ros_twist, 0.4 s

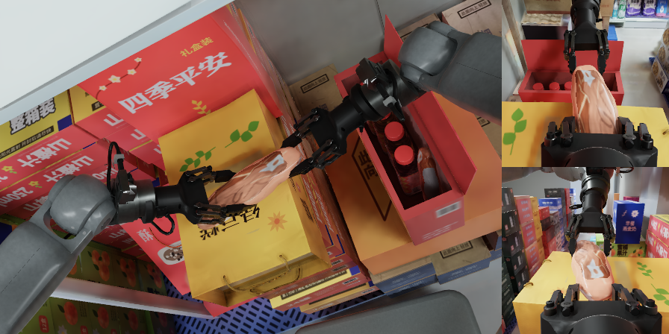R 454 -39 58, -17 94 -31, 98 18 0, 45. L 432 42 56, 6 -77 -64, -99 -11 4, 60. Camera 76 -224 890, 42 26 -87, -20 -91 -36

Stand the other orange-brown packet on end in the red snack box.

right_twist: {linear: {x: 0.005, y: -0.002, z: 0.000}, angular: {x: 0.00, y: 0.00, z: -0.02}}
right_gripper: {position: 0.000}
left_twist: {linear: {x: 0.000, y: 0.000, z: 0.000}, angular: {x: 0.00, y: 0.00, z: 0.00}}
left_gripper: {position: 0.084}
